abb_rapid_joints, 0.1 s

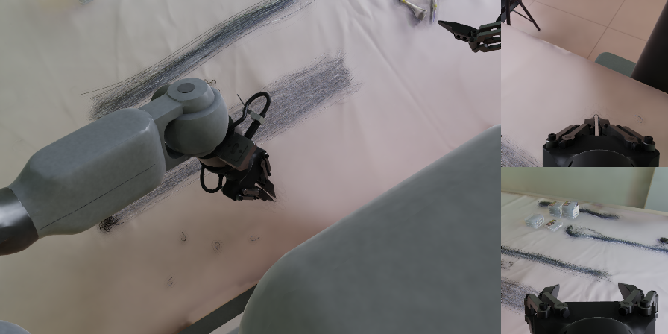R joints 84 -74 -85 117 3 -30 -79, 299 -454 226, 76 29 -58, 37 -93 1, 89. L joints -4 -74 79 -91 -7 6 59, 212 -83 34, -45 -23 -87, -46 89 0, 7. Camera 116 17 1091, 15 -9 -98, -52 -85 0
T_ROB_R: MoveAbsJ [83.8,-74.1,-85.0,117.3,3.4,-30.4,-78.7], vmax, fine, tool0;
T_ROB_R: g_MoveTo 89.4;
T_ROB_L: MoveAbsJ [-4.4,-73.9,79.3,-90.7,-6.8,5.7,59.2], vmax, fine, tool0;
T_ROB_L: g_MoveTo 7.2;

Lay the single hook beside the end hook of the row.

T_ROB_L: MoveAbsJ [-5.2,-76.0,79.5,-86.9,-4.8,-3.2,63.7], vmax, fine, tool0;
T_ROB_L: g_MoveTo 5.2;
